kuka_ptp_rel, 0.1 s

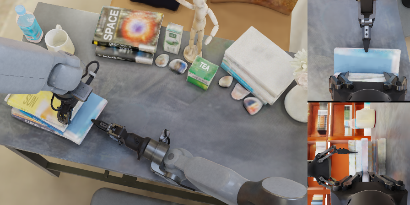R joints -19 72 -74 61 139 -7 -42, 419 229 66, 26 97 0, 0 0 -100, 15. L joints 128 60 -49 -96 -42 16 31, 436 287 88, 2 5 -100, -97 26 0, 87. Camera 118 -30 1077, 37 8 -92, 21 -98 0

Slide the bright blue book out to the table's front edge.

R: PTP_REL {A1 0.04, A2 0.02, A3 -0.06, A4 0.00, A5 -0.03, A6 -0.16, A7 -0.04}
R: GRIP(28.5)
L: GRIP(86.7)
